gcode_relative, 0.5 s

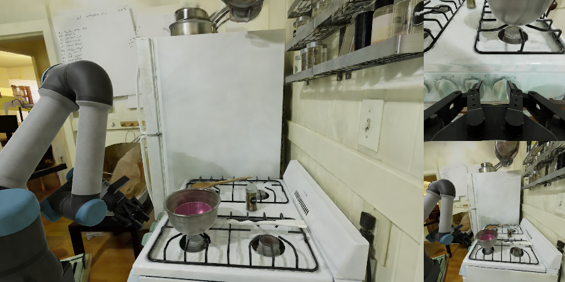R 237 227 -2, 74 -25 -63, -32 -95 0, 42. Camera 372 -487 429, 18 96 -21, 98 -19 -4

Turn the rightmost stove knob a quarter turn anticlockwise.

G91 G1 X-16.1 Y-8.5 Z-22.4 A-0.3 B-0.8 C0.4 S42.1
